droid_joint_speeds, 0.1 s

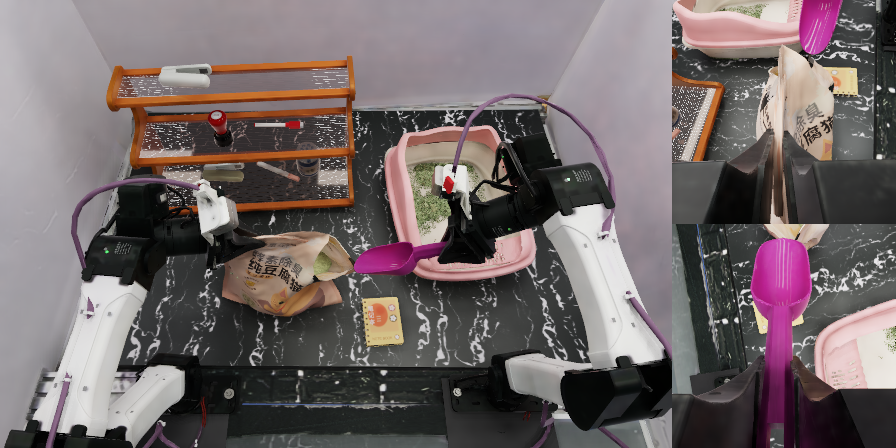R joints 9 71 80 -84 -50 -58, 183 -164 260, 4 77 -64, 97 -18 -15, 20. L joints -5 54 57 -44 65 46, 201 147 266, 24 -93 -28, -97 -21 -14, 7. Camera -166 10 934, 51 1 -86, 0 -100 -1

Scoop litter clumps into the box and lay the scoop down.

[0.00, 0.04, 0.25, -0.18, 0.01, 0.02, 1.00, 0.00, 0.06, 0.21, -0.26, -0.04, 0.07, 1.00]
